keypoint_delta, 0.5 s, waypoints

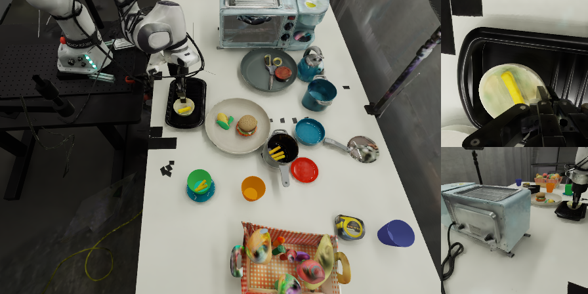R -143 801 620, 3 95 -32, -6 33 94, 5. Camera 844, 1 89 45, 100 -1 0

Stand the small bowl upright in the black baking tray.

R501470506501490468497512532
